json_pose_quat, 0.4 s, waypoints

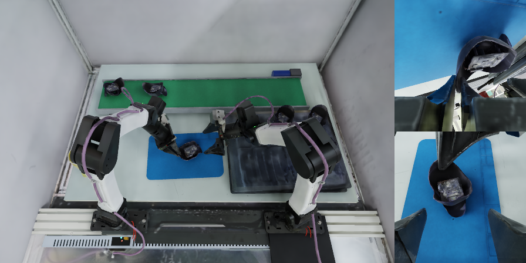R 288 -2 82, -7 95 -29, 100 7 -2, 84. L 255 109 51, -8 -48 -87, 38 -82 42, 5. Camera -173 9 950, 50 2 -86, 1 -100 -2
{"right": {"position": [0.288, -0.002, 0.082], "rotation": [0.442, -0.553, -0.582, -0.400], "gripper": 0.084}, "left": {"position": [0.255, 0.109, 0.051], "rotation": [0.238, 0.950, 0.180, -0.090], "gripper": 0.005}}

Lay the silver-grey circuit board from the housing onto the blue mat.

{"right": {"position": [0.280, 0.015, 0.082], "rotation": [0.475, -0.500, -0.617, -0.380], "gripper": 0.085}, "left": {"position": [0.253, 0.111, 0.049], "rotation": [0.229, 0.951, 0.182, -0.095], "gripper": 0.000}}
